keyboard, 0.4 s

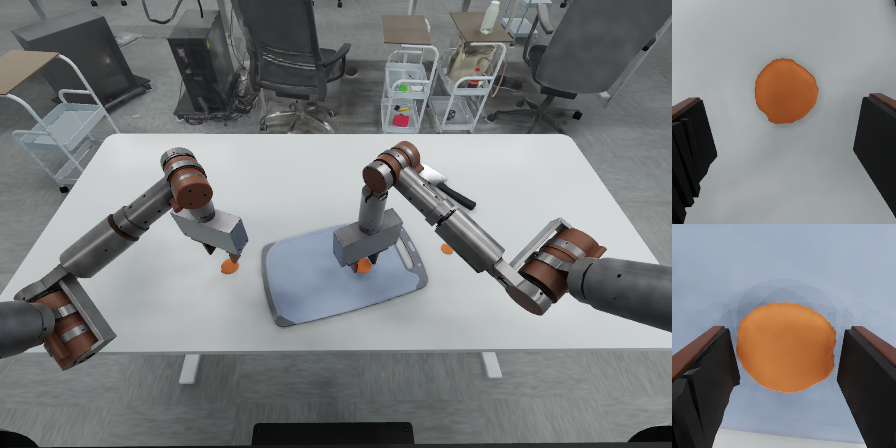R 72 674 397, -1 100 0, 89 1 45, 44. L -265 658 412, 0 100 0, 93 0 -37, 59. Base. Head 0 53. Camera 721, 1 80 60, 100 -1 0

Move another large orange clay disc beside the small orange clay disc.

R> d103 s11 e4 x7
